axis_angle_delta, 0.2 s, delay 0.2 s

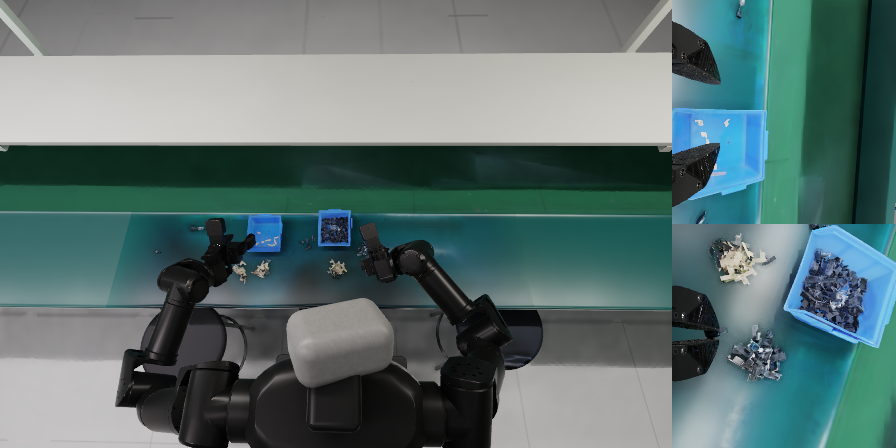R 445 -94 66, 36 13 -92, 36 -93 1, 7. L 513 339 136, 71 -5 -70, 1 -100 7, 60. Camera 33 -15 1297, 41 2 -91, 1 -100 -2

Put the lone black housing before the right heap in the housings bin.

right position: 3.3 5.2 0.9; rotation: 0.38 -0.64 -0.67 2.1; gripper: 0.0
left position: 0.0 0.0 0.0; gripper: 6.0
